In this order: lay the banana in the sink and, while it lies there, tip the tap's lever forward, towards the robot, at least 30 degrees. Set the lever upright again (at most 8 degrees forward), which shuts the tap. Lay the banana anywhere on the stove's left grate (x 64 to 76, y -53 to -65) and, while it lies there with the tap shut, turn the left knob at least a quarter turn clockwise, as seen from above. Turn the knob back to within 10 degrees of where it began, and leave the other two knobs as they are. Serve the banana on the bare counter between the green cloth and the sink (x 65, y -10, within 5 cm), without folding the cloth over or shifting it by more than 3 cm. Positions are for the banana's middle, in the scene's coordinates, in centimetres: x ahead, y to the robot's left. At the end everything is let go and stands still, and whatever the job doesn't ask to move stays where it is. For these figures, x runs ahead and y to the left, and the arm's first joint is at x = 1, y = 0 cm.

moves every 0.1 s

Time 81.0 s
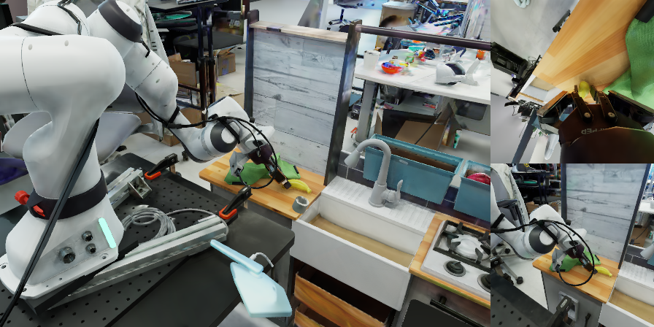C532 R535681501561578489490521597036e418560471

R498498499500499500518
R498499498500499500510
R499500498
R498501499
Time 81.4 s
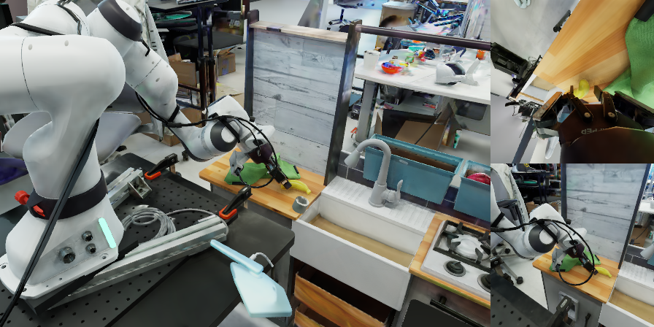C532 R535680500561578489491521597050e418559471

R498501500
R498501501
hold
hold
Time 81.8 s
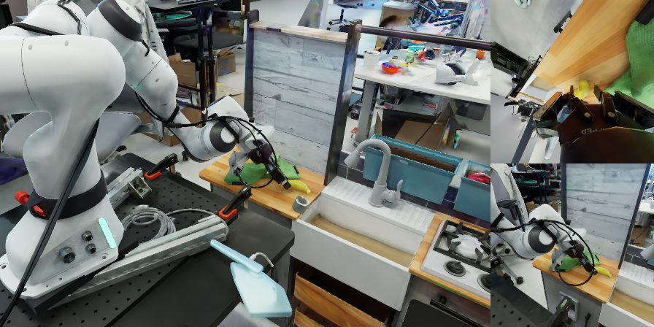C532 R535681500561578489490521597050e418559471

hold
hold
R497488500
R494477501
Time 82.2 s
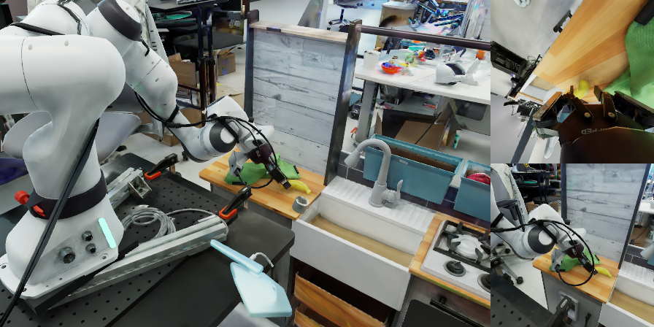C532 R535680500561578490489521597050e417558471

R489459502
R485444502
R483437501
R482438499
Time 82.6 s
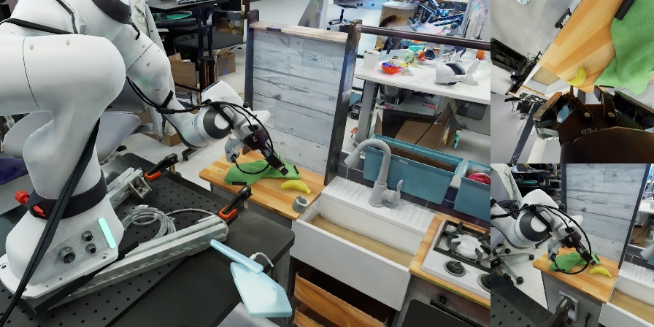C532 R532666503563578492488520597050e413548471

R486457495498502502500
R491475494498503502500
R497489493498502501500
R502496494
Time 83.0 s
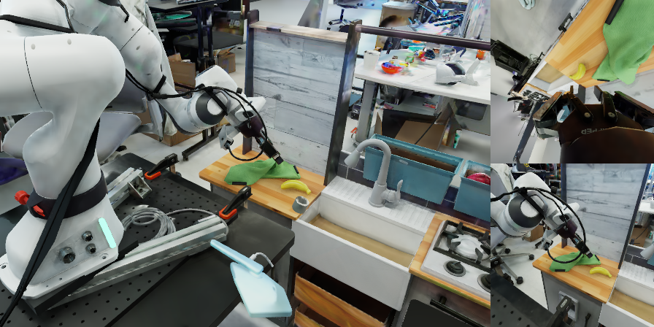C532 R528658502561579491489520597050e409540470

R504498496
R504498499
R503497501
R503497502
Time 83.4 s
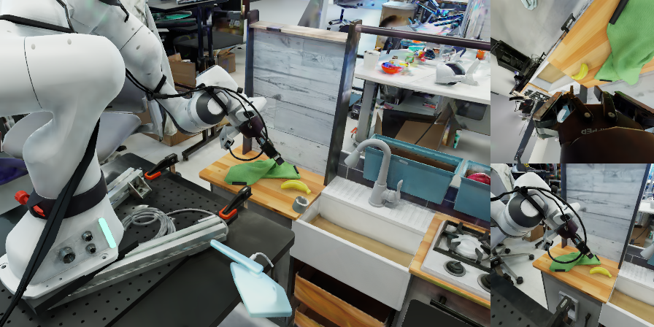C532 R528658501561579490489521597050e409540470

R502498503
R501500503
R501502502
R502502502
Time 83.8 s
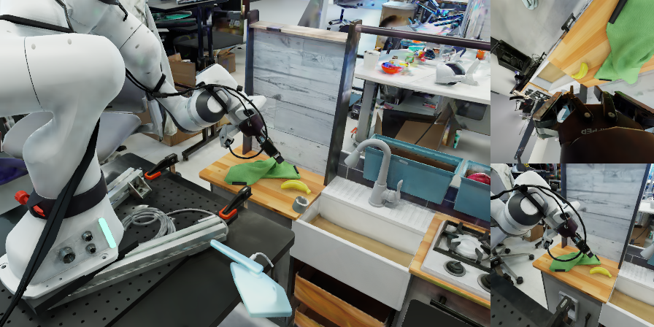C532 R528657501561579489489521597050e408540470

R502502501
R502502501
R502502501
R502501501
R502501501
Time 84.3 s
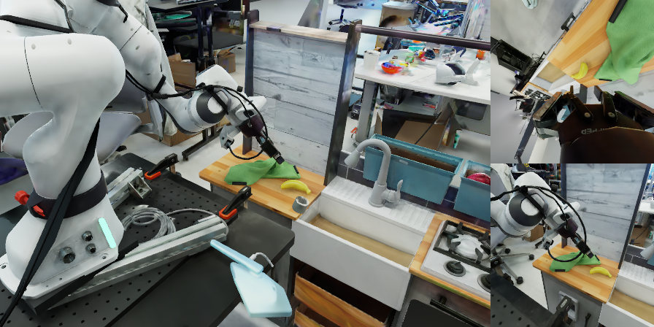C532 R529658501561578489490521597050e408541470

hold
hold
hold
hold
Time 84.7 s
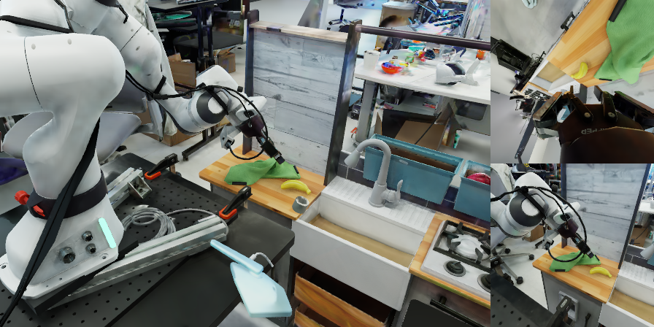C532 R529658502562578489490521597050e408541470

hold
hold
hold
hold
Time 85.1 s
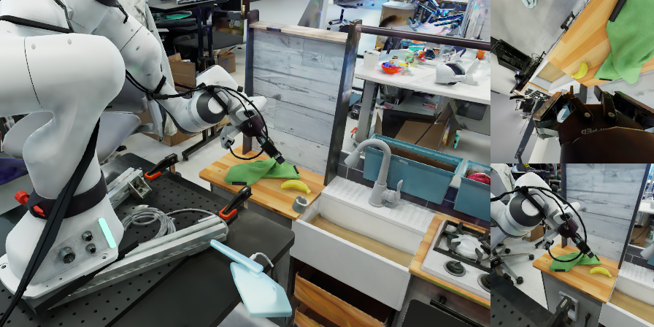C532 R529658502562578489490521597050e408541470

hold
hold
hold
hold
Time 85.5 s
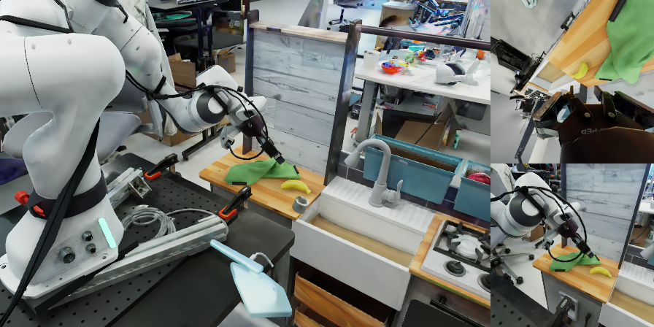C532 R529658502562578489490521597050e408541470

hold
hold
hold
hold
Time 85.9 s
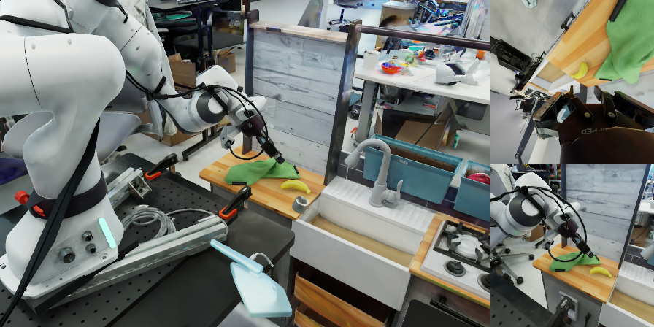C532 R529658502562578489490521597050e408541470

done
